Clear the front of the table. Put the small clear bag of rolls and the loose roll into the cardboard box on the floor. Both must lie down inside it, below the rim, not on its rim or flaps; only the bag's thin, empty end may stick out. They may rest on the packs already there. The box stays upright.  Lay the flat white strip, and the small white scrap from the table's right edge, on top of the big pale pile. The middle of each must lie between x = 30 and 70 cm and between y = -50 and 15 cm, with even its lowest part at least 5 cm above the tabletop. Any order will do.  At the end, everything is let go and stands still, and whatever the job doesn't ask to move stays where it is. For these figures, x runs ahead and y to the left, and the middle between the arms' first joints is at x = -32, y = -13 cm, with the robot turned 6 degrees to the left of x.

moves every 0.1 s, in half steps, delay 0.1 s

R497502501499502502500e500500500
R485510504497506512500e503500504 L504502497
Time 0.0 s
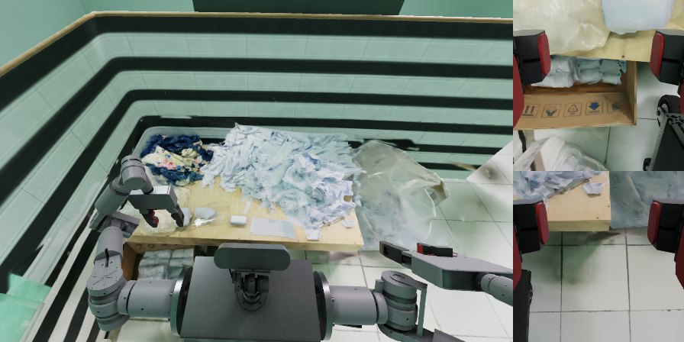C551 R623690325504583556600499494106e656652242 L388759382499600499600501499106e351695353

R471520504489508522500e505498509 L504502497
R458528504482514531500e505494512
R447532503476520540500e505490516
R437536502471528546500e506490519
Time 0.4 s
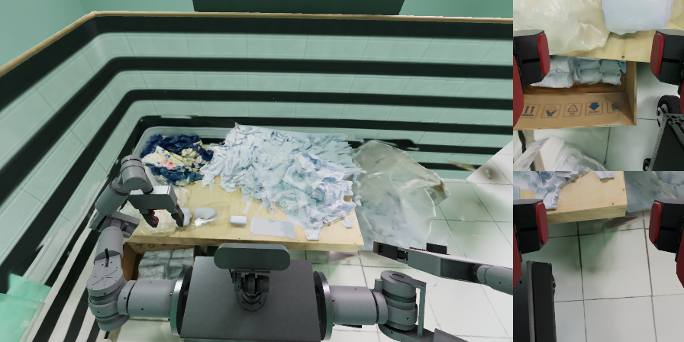C551 R617695325494588547598514486106e657650244 L388759382499600500600501499106e351695353

R428536502466534552500e508490520
R421532501461542557500e509490522
R419526507453550559500e508490524
R421520515448556561500e509486527
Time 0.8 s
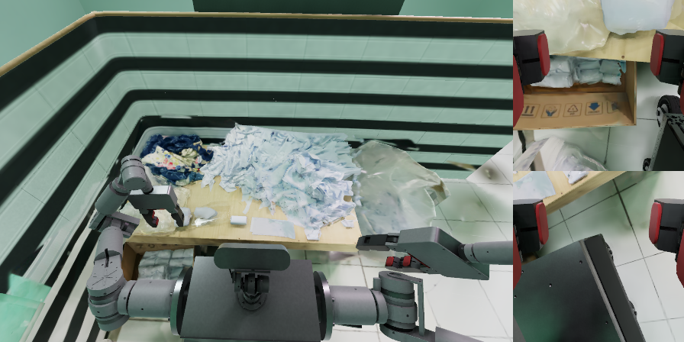C551 R602702325470591528579540454106e658648248 L388759382499600500600501499106e351695353

R428514525442564559500e509488527
R439510537438570559500e508488529
R453512550432576556500e509488527
R471516564430580552500e508488529
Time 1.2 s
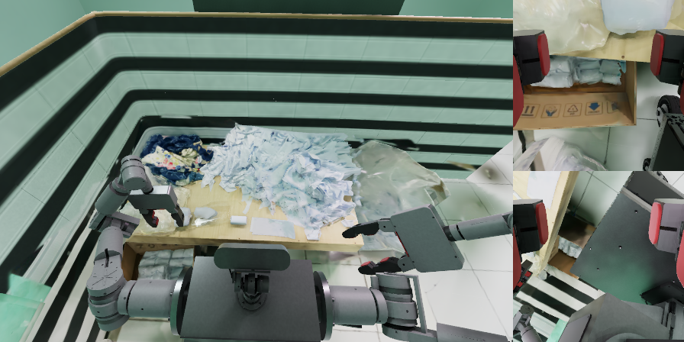C551 R588705330441580512528534410106e660645254 L388759382499600500600501499106e351695353

R492526576427582549500e506488528
R515540583425586543500e506488529
R536556585423586538500e505488527
R556572581425586535500e506488529
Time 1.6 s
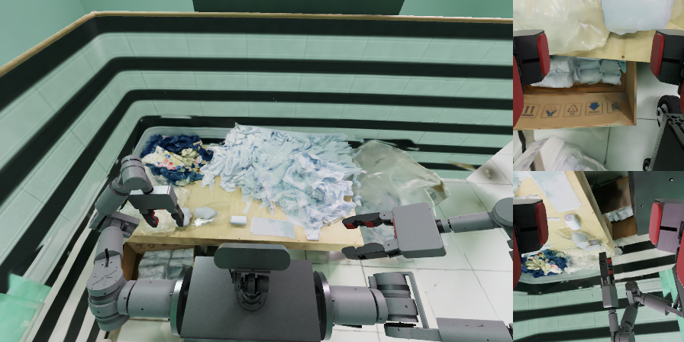C551 R588711345424563515466481408106e661642260 L388759382499600500600501499106e351695353

R577588571428584529500e505490527
R592600558430580524500e505490527
R602608541435578519500e503490526
R608610524441574516500e500490522
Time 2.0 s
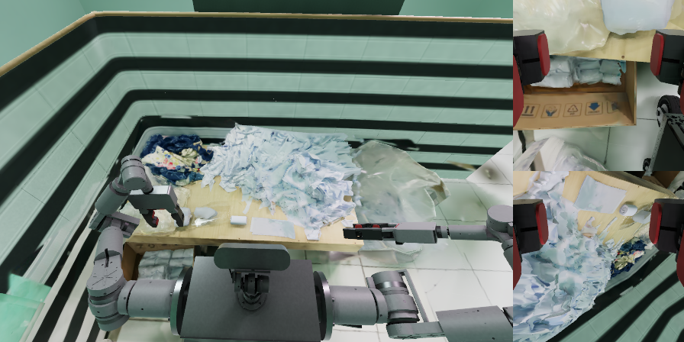C551 R603729359425559530434435463106e662639266 L388759382499600500600501499106e351695353

R609604509447566512500e503494521
R604596497454558508500e503496521
R593584488462550506500e501496516
R578570482471540504500e501496512
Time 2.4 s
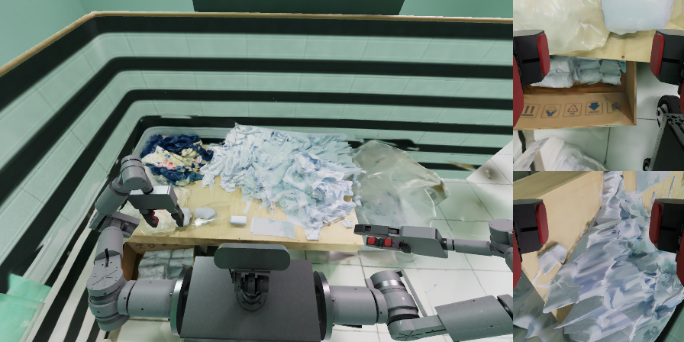C551 R625749360436566539435426519106e662638270 L388759382499600500600501499106e351695353

R559550484479530501500e500498509
R536530491487518500500e500498504
R515512496496508500500e502502501
R505506498
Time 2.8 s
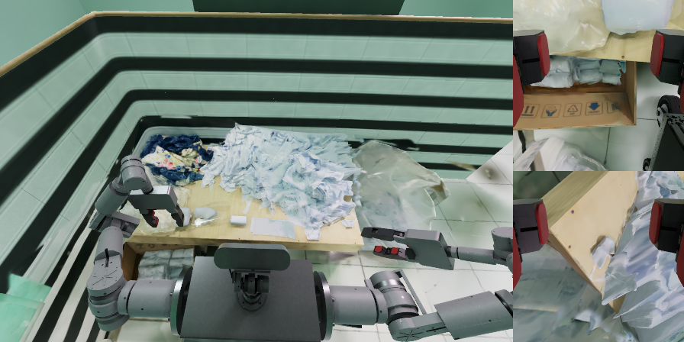C551 R635758358442571541441429540106e662637272 L388759382499600500600501499106e351695353

R504504500
R502502501
R502502501
R504502500
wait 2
R502502505e501502507
R506508514499498497500e504502524
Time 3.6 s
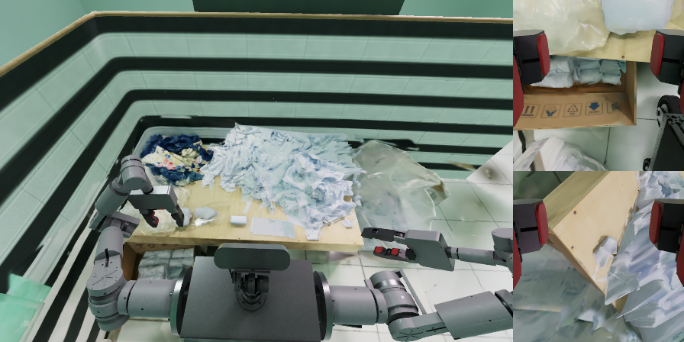C551 R635758358442571541442429540106e662637273 L388759382499600500600501499106e351695353

R511516528496494494500e505504545
R514526540497492492500e505508563
R513534551497492492500e506516574
R508544557496492494500e506524583
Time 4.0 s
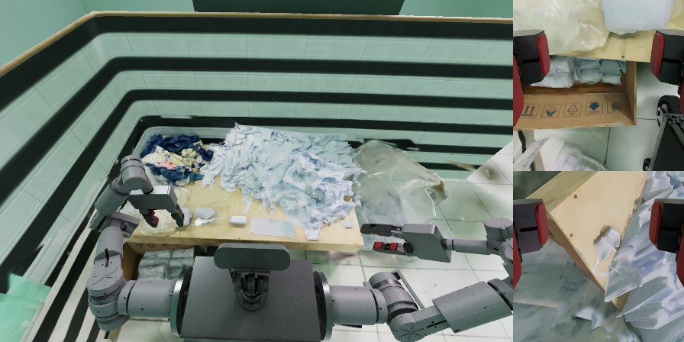C551 R637762365444574538437432539106e663638282 L388759382499600500600501499106e351695353

R501552561495492496500e507536586
R498558559495494497500e504544582
R495562555e504548573
R495562547e503550562
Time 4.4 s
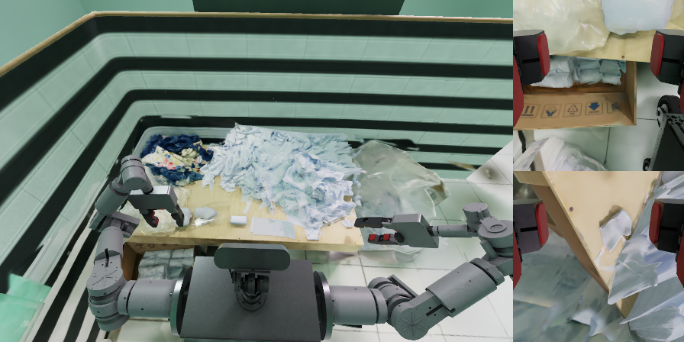C551 R637772379444576533433435537106e664645299 L388759382499600500600501499106e351695353

R496556536e502548550
R498544528497500501500e500540536
R499528515e500528522
R501512503e500510509
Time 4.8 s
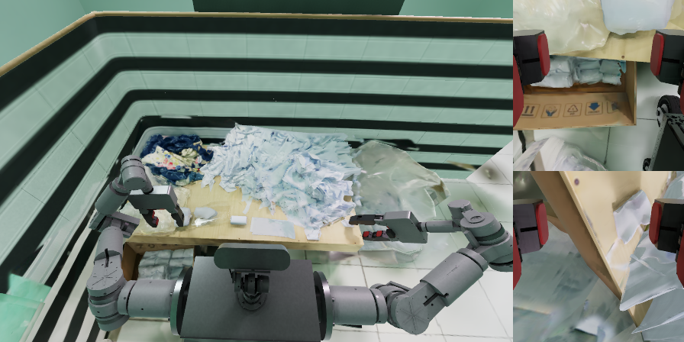C551 R636782387444576533433435537106e664653308 L388759382499600500600501499106e351695353

hold
hold
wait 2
R500508500
R497518501
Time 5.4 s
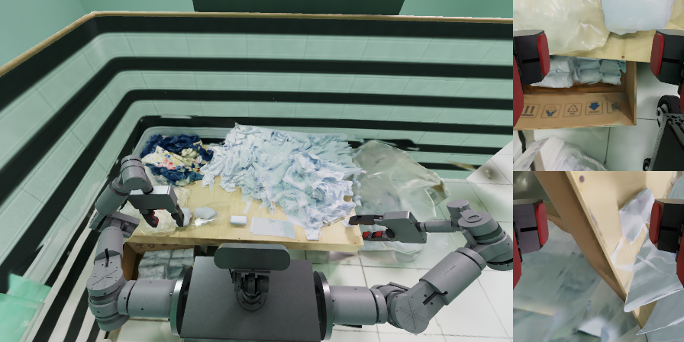C551 R637783386444576532434436538106e664655309 L388759382499600500600501499106e351695353

R498522499
R500520500
R505520498
R507520495
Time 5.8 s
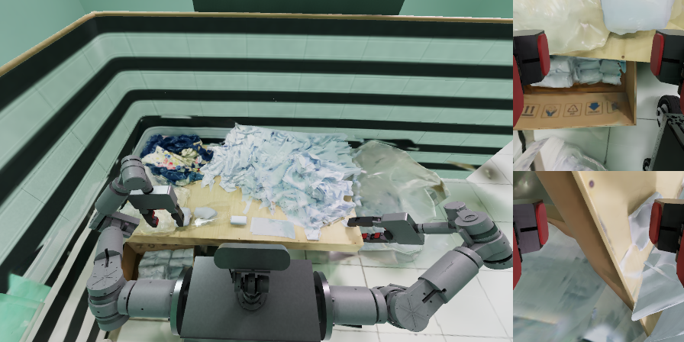C551 R636787386444576532434435538106e664657310 L388759382499600500600501499106e351695353

R512512490
R515506487501502503500
R516502486503504504500
R517504484503506504500
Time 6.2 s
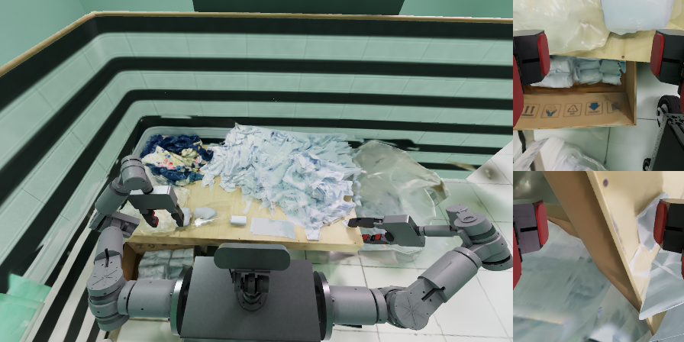C551 R638789385443575533435434538106e665660309 L388759382499600500600501499106e351695353

R519502485503506504500
R516502486
R516502486501504503500
R516502486503504504500
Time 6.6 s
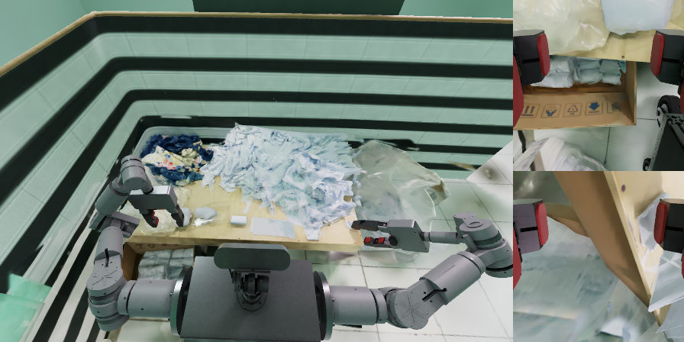C551 R641789382442573537438432539106e667662305 L388759382499600500600501499106e351695353

R519504485503504504500
R519504485501504503500
R516502486501506503500
R516502486503506504500
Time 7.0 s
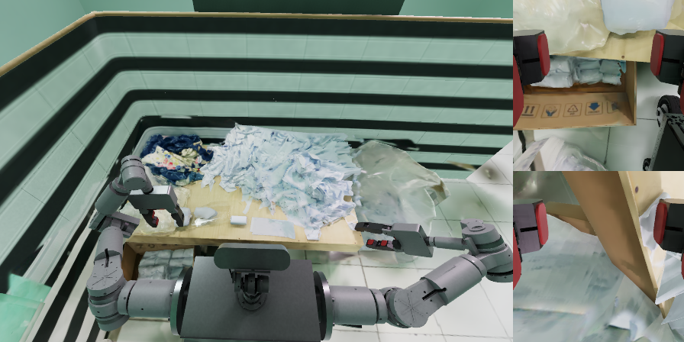C551 R645790379442571539441430540106e669664303 L388759382499600500600501499106e351695353

R507490495
R497480501
R493482510
R491488513
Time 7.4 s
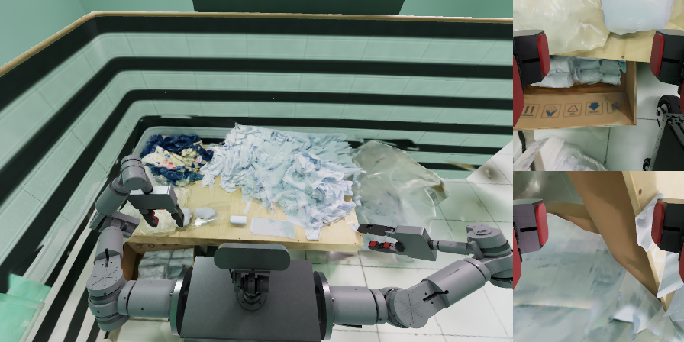C551 R646788377442570541443429541106e670664300 L388759382499600500600501499106e351695353

R492492512
R495494511
R495494511
R495496511
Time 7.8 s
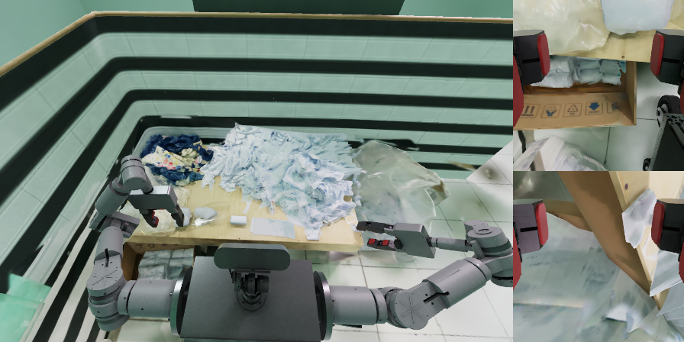C551 R645786380442570541443429541106e669663300 L388759382499600500600501499106e351695353

R495496511
R494496508
R496496507
R496496507
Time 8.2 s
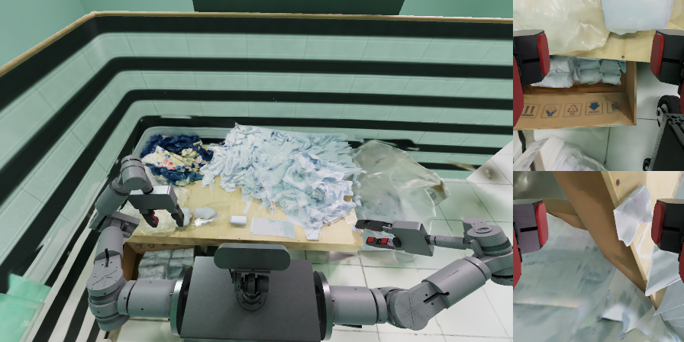C551 R644786381442570541443429541106e669662301 L388759382499600500600501499106e351695353

R497496505
R497496505
R497498505
R497498505
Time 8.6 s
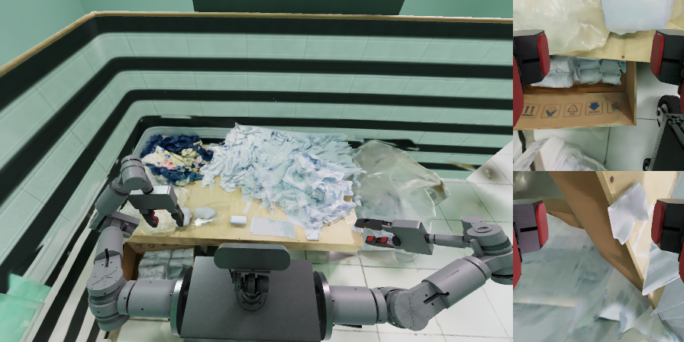C551 R643785383442570541443429541106e669661301 L388759382499600500600501499106e351695353

R498498504
R498498504
R498498504
R498498504
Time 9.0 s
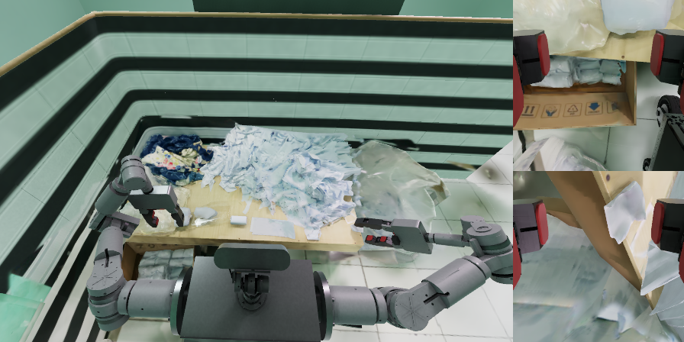C551 R643785383442570541443429541106e668661302 L388759382499600500600501499106e351695353

R498498504
R498498504
R498498504
R498498504
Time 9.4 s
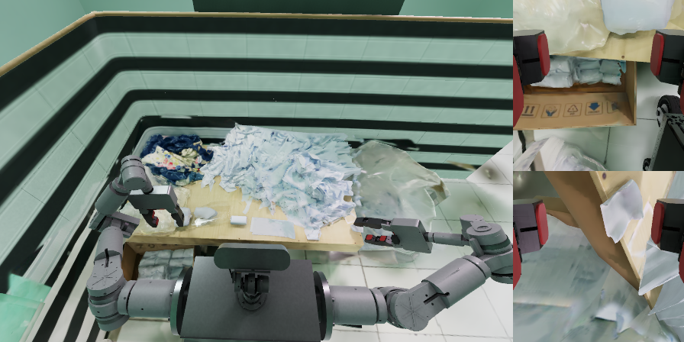C551 R642784384442570541443429541106e668661302 L388759382499600500600501499106e351695353

R498498504
R497498505
hold
hold
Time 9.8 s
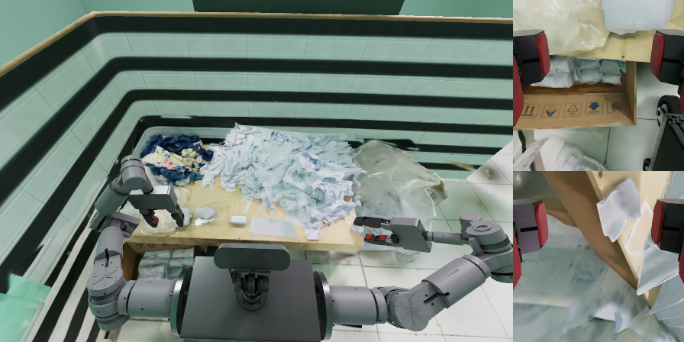C551 R642784385442571541442429541106e668660302 L388759382499600500600501499106e351695353

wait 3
R499502502500500500482
R500502504500498500482
R499502506500498500496
R497504505500500500479
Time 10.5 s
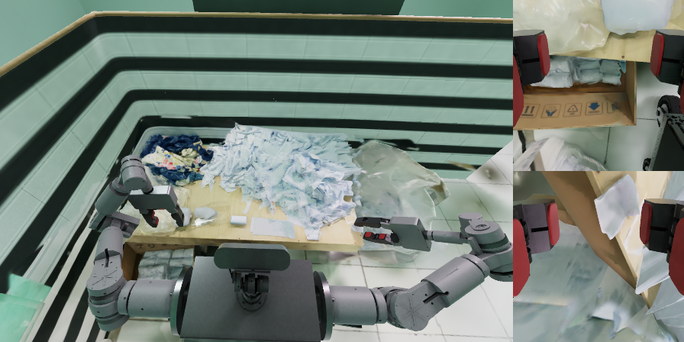C551 R642784386442571541442429540073e668661303 L388759382499600500600501499106e351695353

R497504505500500500496
R499502506500500500481
R498502504500500500488
R499498502500500500506
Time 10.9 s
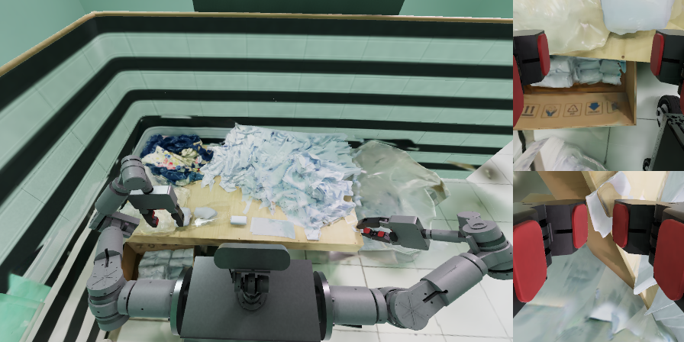C551 R641784387442570541443429541041e668661304 L388759382499600500600501499106e351695353

R500498500500500500488
R501500498501500498485
R502498501499500497495
R502496501
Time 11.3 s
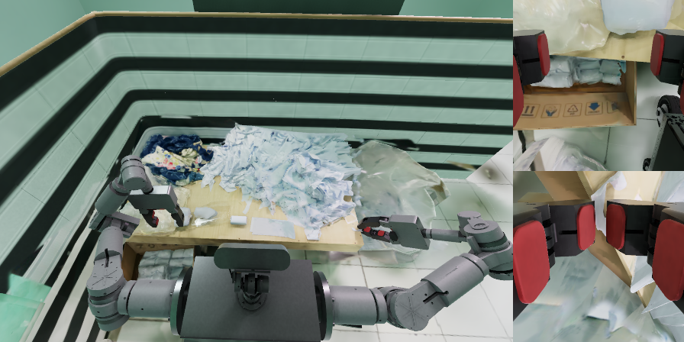C551 R641783387442570541443429541016e667660304 L388759382499600500600501499106e351695353

R500496500500500500494
R500496500500500500491
R500494500
R500492500
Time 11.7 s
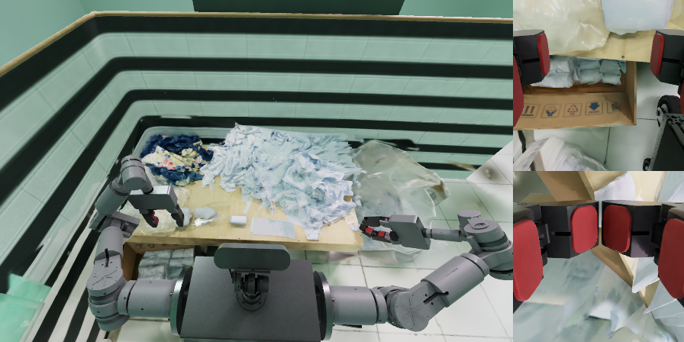C551 R641783387443571541443429541002e667659304 L388759382499600500600501499106e351695353

R500482500
R500476500
R496474503
R494474504
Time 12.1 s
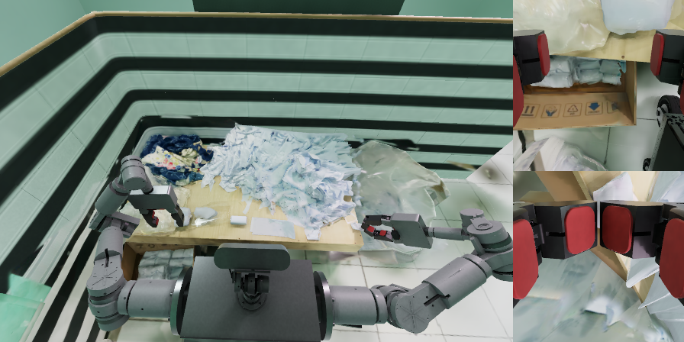C551 R641779388443571541442430541002e667657303 L388759382499600500600501499106e351695353

R492474507
R489474508
R487476509
R486478511
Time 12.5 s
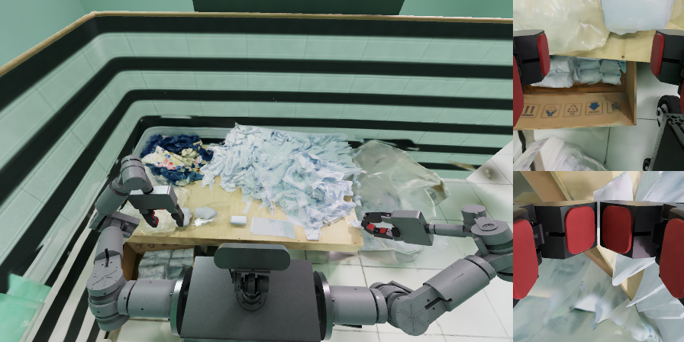C551 R639774388442571541442429541002e666654301 L388759382499600500600501499106e351695353

R490488506
R489488508
R486484511
R491488509
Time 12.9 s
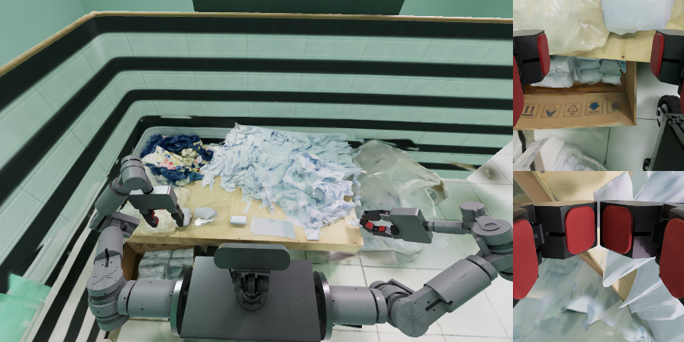C551 R637771390442571540442430541002e665651301 L388759382499600500600501499106e351695353

R488488510
R486486511
R489490508
R496496505
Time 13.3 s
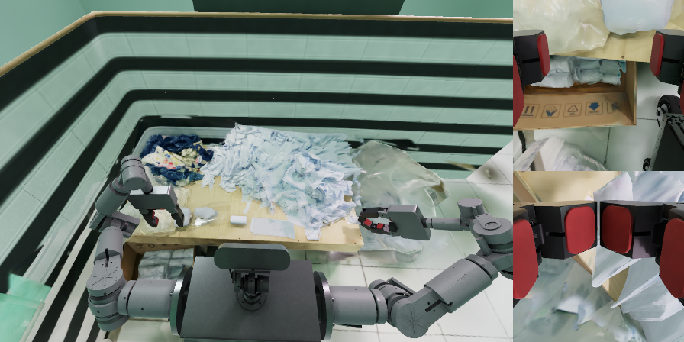C551 R634768392442571541442430541002e664649301 L388759382499600500600501499106e351695353

hold
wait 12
R490484511e497496501
R467442535501498503498e487478509
R440394559500498504498e473460518
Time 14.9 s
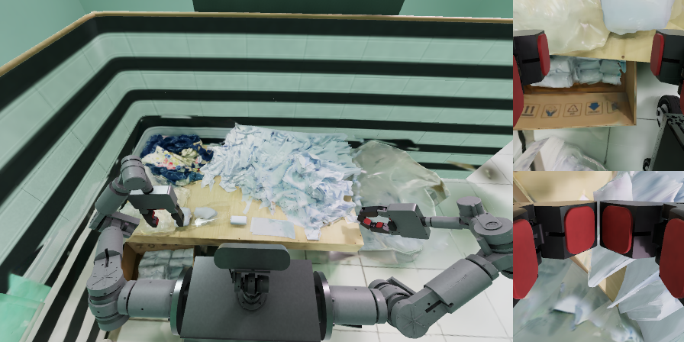C551 R632765394442571540442430541002e663647302 L388759382499600500600501499106e351695353

R422364569497498505498e461444521
R420360559495498502498e456440516
R430380539e459446507
R455422520498500499498e471464499
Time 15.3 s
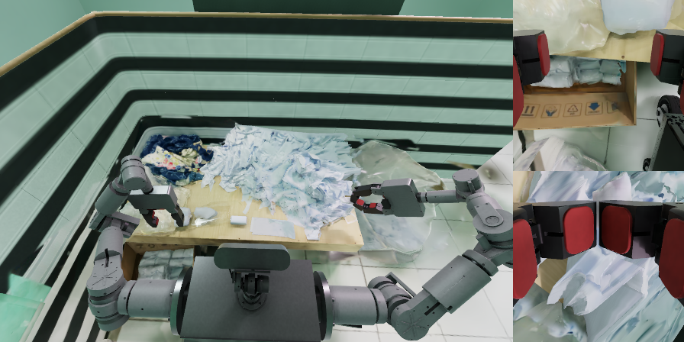C551 R617739406440570538444429542002e656637305 L388759382499600500600501499106e351695353

R481468506e487484500
R497496501
hold
hold
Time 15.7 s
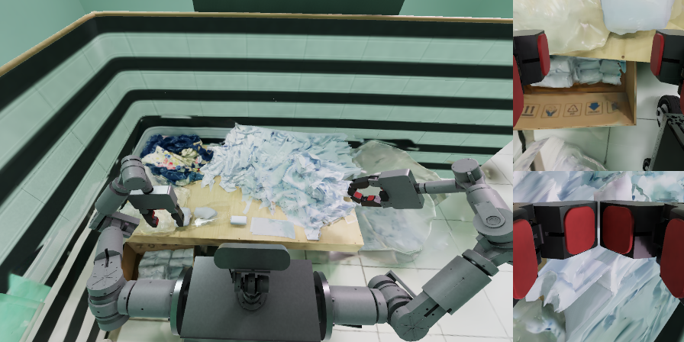C551 R613731408440571538444429543002e653633306 L388759382499600500600501499106e351695353

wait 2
R496496522501504498498e492496512
R482490582504514497498e472488535
R460480650508524497498e451484563
R432474685509528500498e434486581
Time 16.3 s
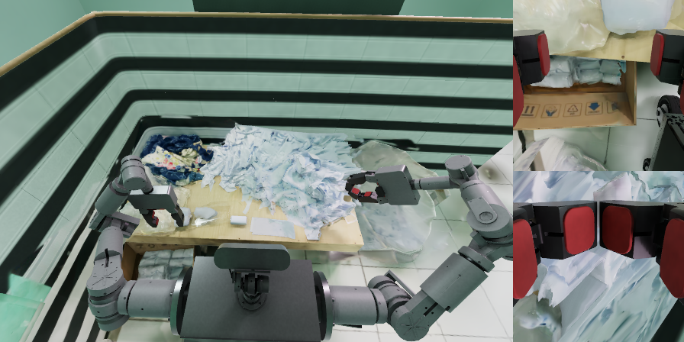C551 R611730419444571543446429546002e649631310 L388759382499600500600501499106e351695353

R413474682510528503498e425490584
R409480649510524507498e433496568
R435488593506516505498e455500542
R472496535504506502498e480500517
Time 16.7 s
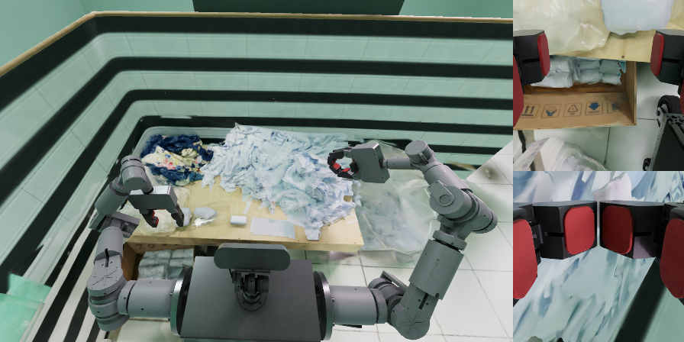C551 R594725453451566558457425550002e636629324 L388759382499600500600501499106e351695353

R496500507
hold
hold
hold
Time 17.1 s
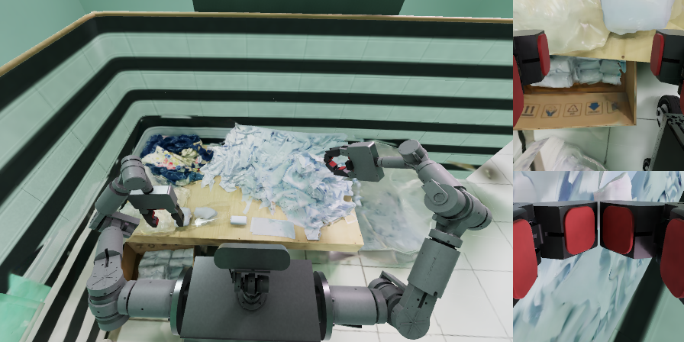C551 R592725455452565559458424550002e634629326 L388759382499600500600501499106e351695353

R500508500
R500516500
R500520500
R500520500
R500520500
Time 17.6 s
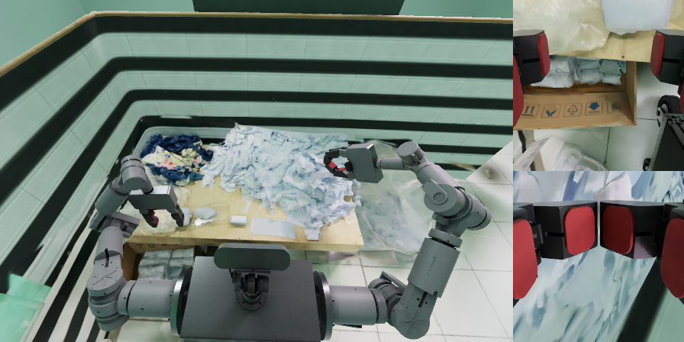C551 R592728455452565559458424550002e635630326 L388759382499600500600501499106e351695353

R500520500
R500520500
R502520501
R502508501499500502514
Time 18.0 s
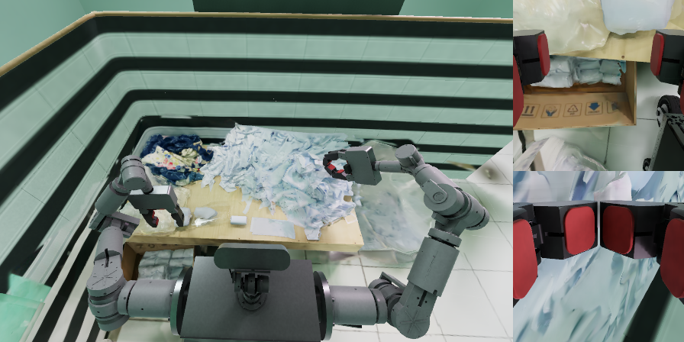C551 R592732455452565559458424550002e636632327 L388759382499600500600501499106e351695353

R500496500499500502512
R500488500500500500528
R501482498500500500511
R502482496498500499522
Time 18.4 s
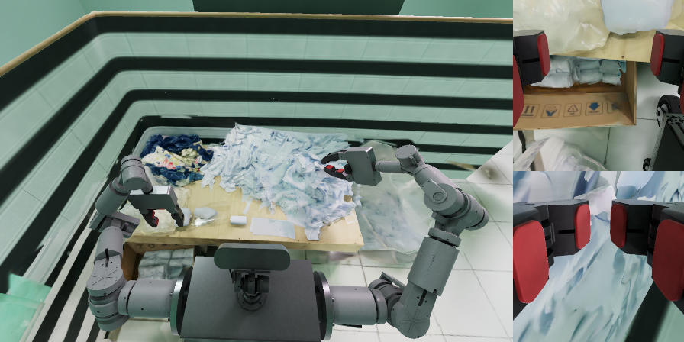C551 R592732455452565559459424550021e636632327 L388759382499600500600501499106e351695353

R503478495500500500540
R502476492500500500522
R507476490500500500530
R508476488500500500525
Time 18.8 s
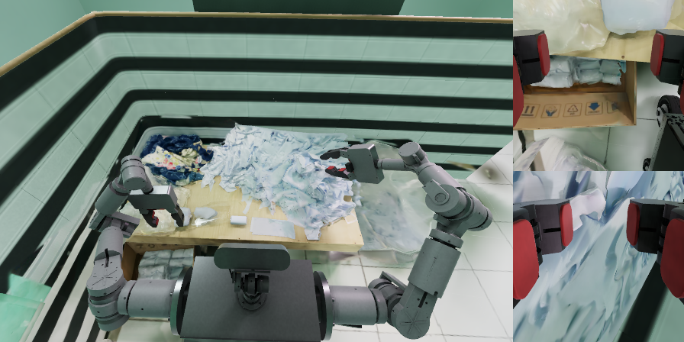C551 R593727454452565559459424550069e636630325 L388759382499600500600501499106e351695353

R506476487500500500519
R506476487500500500525
R506474487500500500517
R506476487500500500507
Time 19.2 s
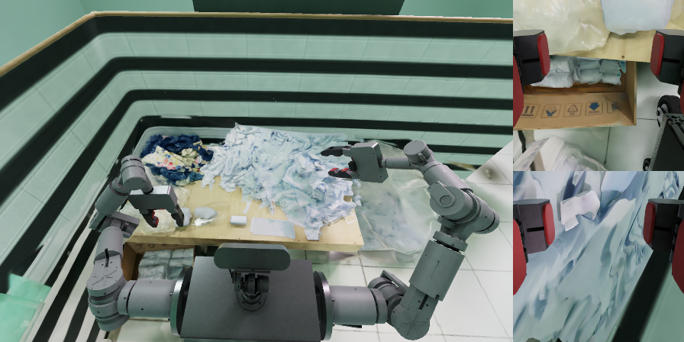C551 R594722452452565558458424550103e636627322 L388759382499600500600501499106e351695353

R506476487
R509476487
R509476487
R508480484
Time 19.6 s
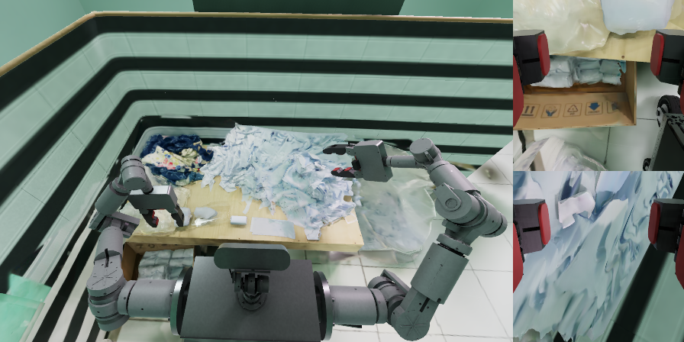C551 R595717449452565558458424550106e636625319 L388759382499600500600501499106e351695353

R510480480
R506488487
R502496496
hold
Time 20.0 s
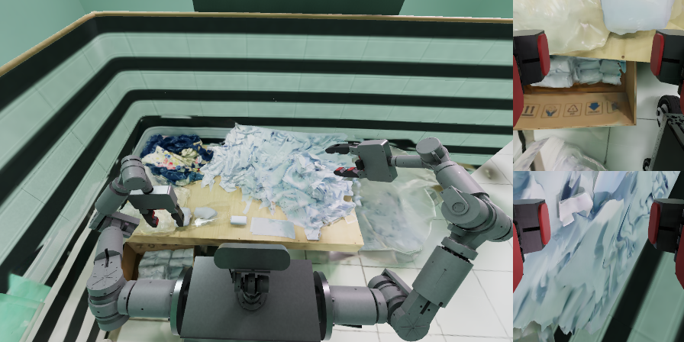C551 R597713446452565559458424550106e637623316 L388759382499600500600501499106e351695353

hold
hold
R486502497500494496500e494498504
R444510483503478486500e478494514
R392524461505454471500e457488524
